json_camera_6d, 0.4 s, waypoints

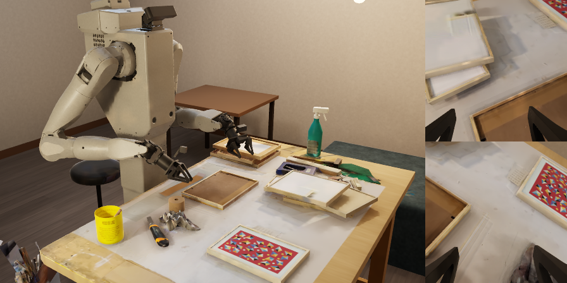R -100 156 1787, 81 58 -8, -12 4 -99, 71. L 155 59 2024, 46 73 -50, -86 22 -46, 70. Camera 906, 0 -94 -34
{"right": {"position": [-0.100, 0.156, 1.787], "rotation": [0.570, -0.815, -0.100, -0.122, 0.037, -0.992], "gripper": 0.071}, "left": {"position": [0.155, 0.059, 2.024], "rotation": [0.226, -0.643, -0.731, -0.859, 0.223, -0.461], "gripper": 0.070}}

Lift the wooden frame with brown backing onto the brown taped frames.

{"right": {"position": [-0.092, 0.141, 1.859], "rotation": [0.615, -0.781, 0.113, 0.200, 0.016, -0.980], "gripper": 0.058}, "left": {"position": [0.148, 0.095, 1.987], "rotation": [0.100, -0.492, -0.865, -0.983, 0.085, -0.162], "gripper": 0.057}}
